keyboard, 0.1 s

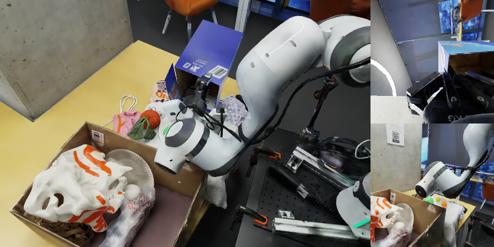R 77 595 680, 38 -16 91, -6 98 19, 7. Camera 1010, 0 78 63, 100 0 0

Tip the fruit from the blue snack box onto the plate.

> d2 r6 w4 k1 j1 x7
